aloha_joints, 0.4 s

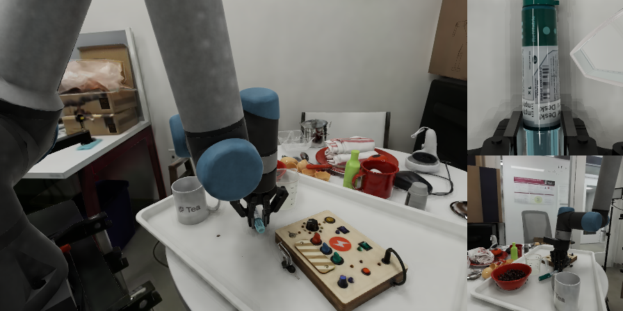R joints -204 -55 138 -174 -82 -81, 432 -10 33, 7 12 -99, 84 -54 0, 21. Camera 90 -358 406, 58 71 -39, 75 -66 -8
[-3.567, -0.962, 2.403, -3.029, -1.430, -1.421, 0.25]

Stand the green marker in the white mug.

[-3.549, -1.219, 2.448, -2.823, -1.442, -1.407, 0.01]
